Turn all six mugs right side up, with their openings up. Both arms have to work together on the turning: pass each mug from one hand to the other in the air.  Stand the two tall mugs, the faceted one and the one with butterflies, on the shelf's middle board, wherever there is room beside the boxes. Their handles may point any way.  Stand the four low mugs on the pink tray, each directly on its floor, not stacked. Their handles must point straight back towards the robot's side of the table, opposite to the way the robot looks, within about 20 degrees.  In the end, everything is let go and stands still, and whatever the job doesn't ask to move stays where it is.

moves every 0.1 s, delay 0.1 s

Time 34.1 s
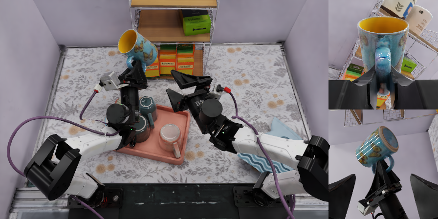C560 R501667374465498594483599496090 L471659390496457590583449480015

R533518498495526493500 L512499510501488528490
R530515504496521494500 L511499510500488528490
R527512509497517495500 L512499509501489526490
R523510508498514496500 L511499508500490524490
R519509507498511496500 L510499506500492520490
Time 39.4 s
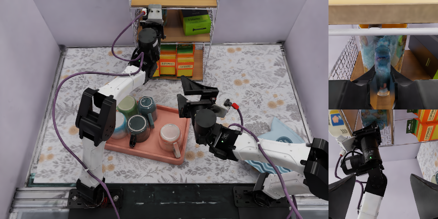C560 R510672373490503599489599496090 L486662448505482598600500495015

L485492505504495496490
L485495503503495496490
L485498503503495496490
L485501503503495497490
L485502503502495497490
L485502503502495497490
L485502503502495497490
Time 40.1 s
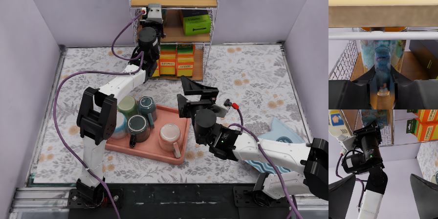C560 R510672373490503599489599496090 L486662449505482598600499495015

L485502503502495497490
L485501503502495497490
L485501503502495497490
L486501502502495497490
L488501502501495497490
L492501501501496498490
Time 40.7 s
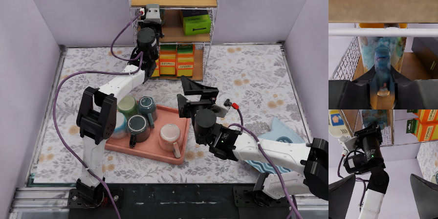C560 R510672373490503599489599496090 L484662449503480598600498496015

L496500500
hold
hold
L502499499
L502499499
